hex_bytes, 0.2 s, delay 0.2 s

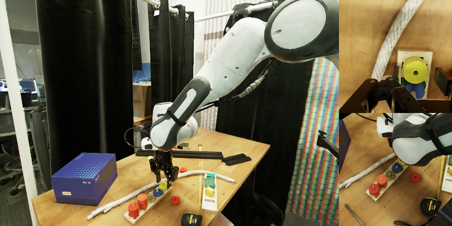R -32 457 607, 0 100 0, 79 0 -61, 50. Camera 495, 0 24 97, 100 2 0

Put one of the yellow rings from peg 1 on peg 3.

7F38127AF7DB7FB7FFB75
